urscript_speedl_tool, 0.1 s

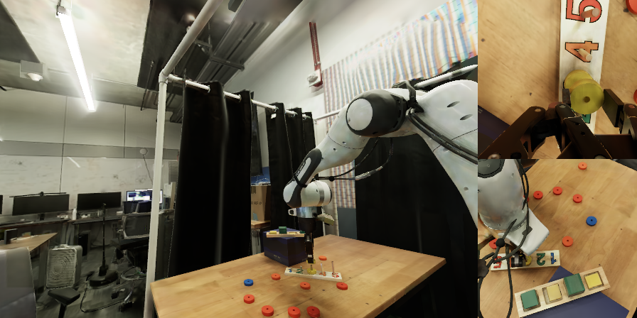R 283 314 852, 0 100 -1, -36 -1 -93, 35. Camera 381, 1 -14 99, 100 5 0

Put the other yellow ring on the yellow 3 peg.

speedl(in_tool([0.000, -0.002, 0.008, 0.00, 0.00, 0.00]), a=5)
rq_move(255)
